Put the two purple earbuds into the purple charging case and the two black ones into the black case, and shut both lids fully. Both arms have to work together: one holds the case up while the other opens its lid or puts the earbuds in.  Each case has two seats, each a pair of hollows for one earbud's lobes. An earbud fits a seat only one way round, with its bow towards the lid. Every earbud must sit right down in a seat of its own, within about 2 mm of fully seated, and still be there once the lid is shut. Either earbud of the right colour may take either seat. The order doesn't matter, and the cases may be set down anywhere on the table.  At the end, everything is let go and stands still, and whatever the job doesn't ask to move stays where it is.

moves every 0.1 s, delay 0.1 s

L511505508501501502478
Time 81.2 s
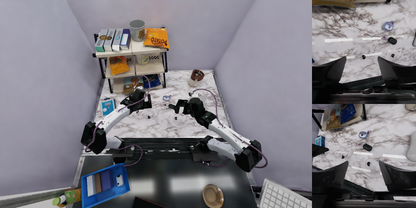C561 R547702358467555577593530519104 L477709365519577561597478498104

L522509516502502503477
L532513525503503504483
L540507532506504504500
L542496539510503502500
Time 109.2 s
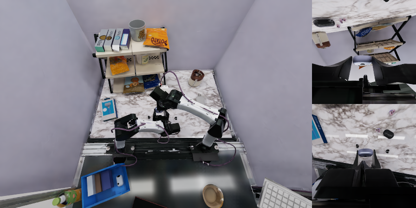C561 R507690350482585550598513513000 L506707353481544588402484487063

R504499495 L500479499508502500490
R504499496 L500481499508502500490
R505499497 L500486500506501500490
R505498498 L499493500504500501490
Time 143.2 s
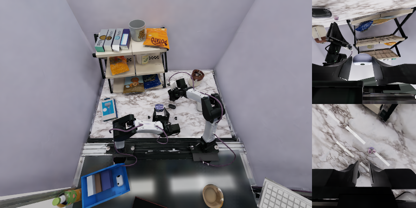C561 R533732397451577541569507572032 L506702352483538591402485488063

R501491526511497501500
R502491526510498502500
R502490524510498502500
R502488522510499502500
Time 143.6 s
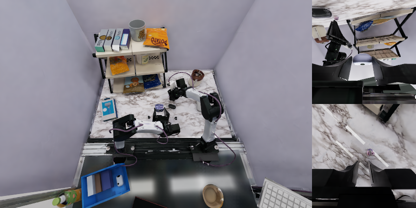C561 R534734399450577540568506573032 L506702352483538591402485488063

R501486520510499502500
R500485520510500502500
R500485519509500502500
R501485519509500502500
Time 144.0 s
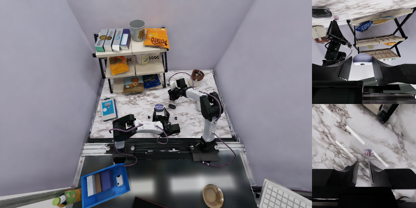C561 R534734399450577540567505574032 L506702352483538591402485488063

R501486517508500501500
R501489513507500501500
R500493507504500500500
R500496503
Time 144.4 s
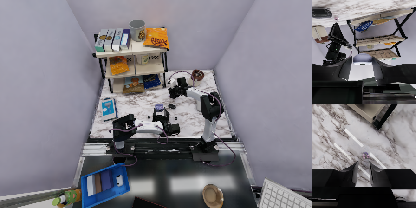C561 R534731404449573545567501574032 L506702352483538591402485488063

R500498500
hold
hold
R499503504500499500515
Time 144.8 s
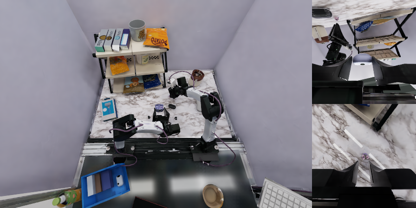C561 R534731404449573546567501574032 L506702352483538591402485488063

R498506508500497500515
R497507508500497500512
R497515505498497500500
R498520500497498500500
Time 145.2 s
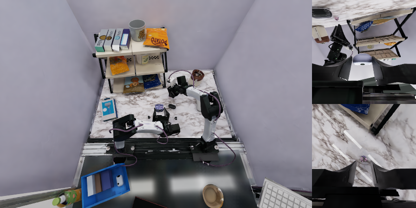C561 R533730407448571547566499575047 L506702352483538591402485488063

R497520499497498500500
R497517500
R497513500
R496513501
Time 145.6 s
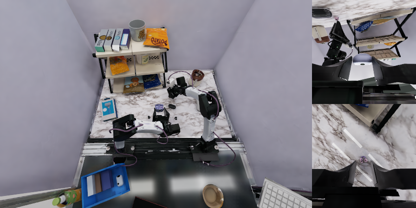C561 R533734407448573545565499576047 L506702352483538591402485488063

R495513501
R495513501
R496511499
R496508498
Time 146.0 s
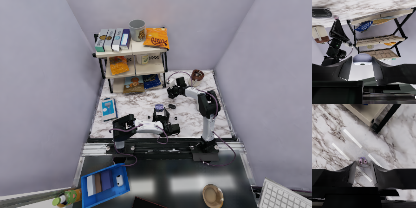C561 R532736408448572545565499576047 L506702352483538591402485488063

R496506498
R496506498
R496507498
R497507497
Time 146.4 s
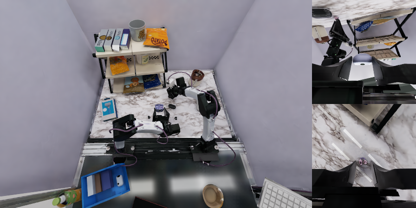C561 R532736408448572545565499576047 L506702352483538591402485488063

R498505497
R499503498
hold
hold
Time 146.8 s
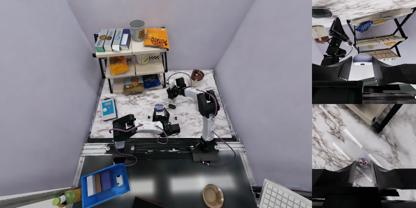C561 R532737408447572544565500576047 L506702352483538591402485488063

R500501499500501500495
R500501499499501500495
R501501499499501500492
R502501499499501500492
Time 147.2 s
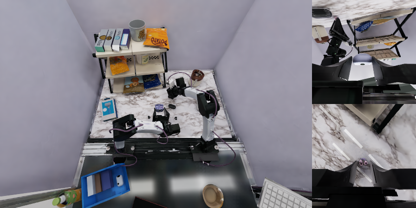C561 R532737408447572545564500576042 L506702352483538591402485488063

R501502498499501500492
R500501498499500500492
R500501498499500500492
R501501498499501500492
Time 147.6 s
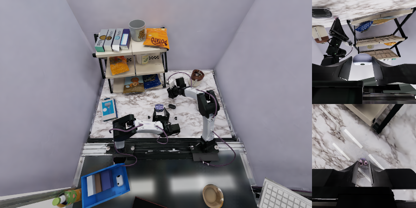C561 R532737408447572545564500576030 L506702352483538591402485488063

R501501498499501500492
R501501498499500500492
R501501499499500500492
R501502498499500499492
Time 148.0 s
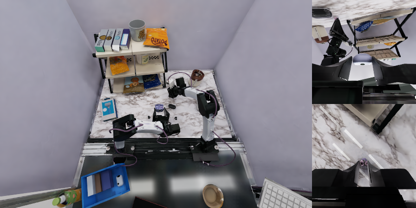C561 R531737408446572545564500576020 L506702352483538591402485488063

R501502497499500499492
R501502498499500499492
R502502499499501499493
R502502499500501499495
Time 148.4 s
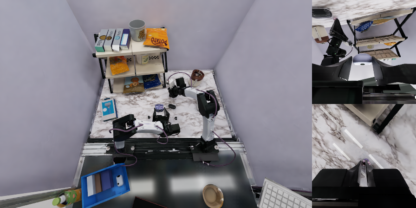C561 R532737408447572544564501576010 L506702352483538591402485488063

R501501499500500499495
R502501499500501499495
R502501499500501499495
R502501500500501499506
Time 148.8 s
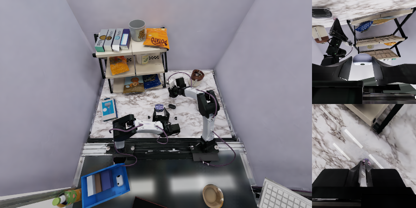C561 R532737408447572544565501576009 L506702352483538591402485488063

R502501500
hold
hold
R501501499500500500539
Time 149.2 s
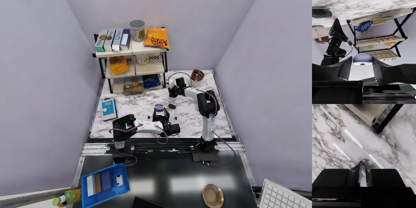C561 R532737408447572544565501576009 L506702352483538591402485488063

R501501499500500500539
R500500500500500500530
R497494503
R497494504
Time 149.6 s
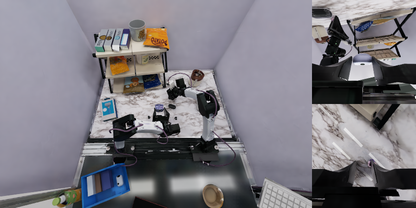C561 R533739407449574544565501576047 L506702352483538591402485488063

R497494504
R497494504
R499487502
R502479500
R504473498
R505466496
R504462497503499502500
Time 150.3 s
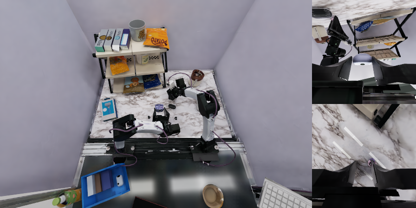C561 R533738405449575542565502576047 L506702352483538591402485488063

R504463499504499502500
R503472501503499502500
R503481501502499502500
R502486501
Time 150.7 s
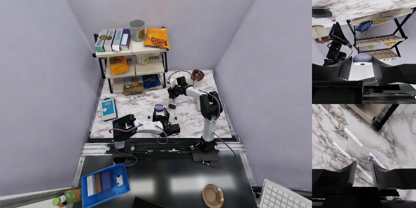C561 R534732405449574543566501575047 L506702352483538591402485488063

R502487501502499502500
R501486502503499502500
R501486503503499502500
R501487503503499502500
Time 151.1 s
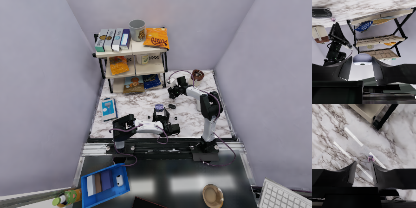C561 R534731404449574543566502575047 L506702352483538591402485488063

R500489502503499501500
R500494501
hold
hold
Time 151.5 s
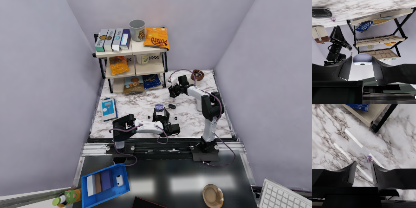C561 R535728405447572545565501576047 L506702352483538591402485488063

R499503500
R499503500
R499503500
R499503500
R499503500
R500502500
R500503500
R500502500
R499502500
R500502500
R500502500
R501502500
R500502500
R501502500
R505506503499505500500
R510511507499510500500
R514515509499515500500
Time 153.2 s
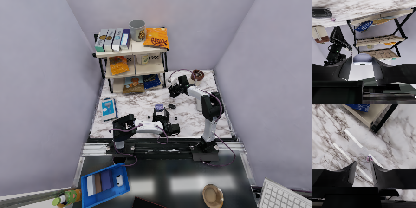C561 R535727406448572546566499575047 L506702352483538591402485488063

R518520510498519500500
R516519507497516500500
R512520507498512500500
R508521506498509500500
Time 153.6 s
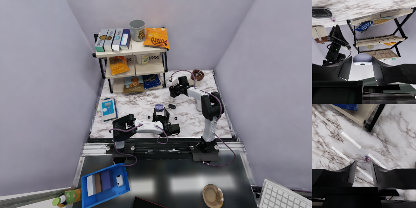C561 R537730408453571552574499568047 L506702352483538591402485488063

R505523505498506500500
R505521502497505500500
R504520501497504500500
R504518501497504500500
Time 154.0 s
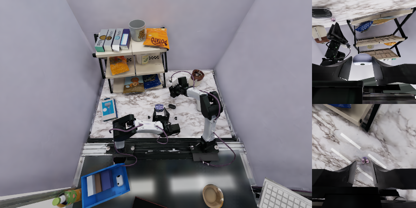C561 R537733410454571553575499566047 L506702352483538591402485488063

R503518502497504500500
R503520501497504500500
R502519501497504500500
R502515501498504500500
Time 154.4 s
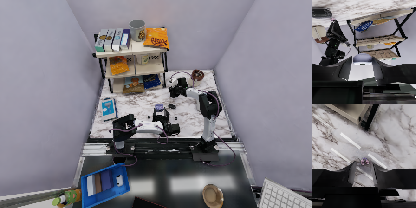C561 R537736410455572553575499566047 L506702352483538591402485488063

R502512501498504500500
R502510500498503500500
R502510499497503500500
R502510498497503500500
